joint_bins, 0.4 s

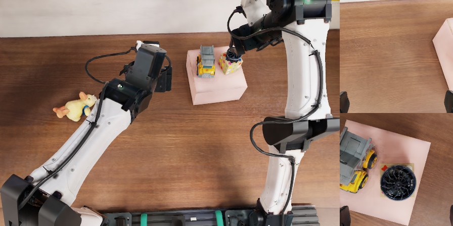R joints 3 134 160 -92 -7 -18, 490 -208 259, 40 13 -91, 36 -93 2, 81. L joints -29 96 81 -32 -16 -17, 424 69 216, 71 -8 -70, -10 -100 1, 82. Camera 68 27 788, 37 -1 -93, -4 -100 0

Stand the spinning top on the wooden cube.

128 128 127 128 128 128 223 128 128 128 128 128 128 226
